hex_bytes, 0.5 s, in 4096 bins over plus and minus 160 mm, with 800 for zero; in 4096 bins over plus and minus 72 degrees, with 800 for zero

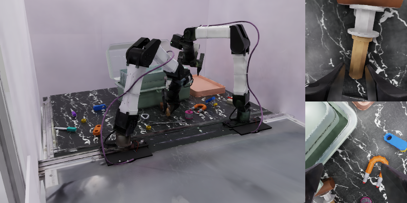R 210 392 1440, 21 77 60, 94 0 -33, 89. L 78 551 1257, -23 85 48, 97 16 18, 32. Camera 583, 0 37 93, 100 0 0

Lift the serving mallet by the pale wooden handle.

80080080080080080001B8548377C77DC81F7EFA4B
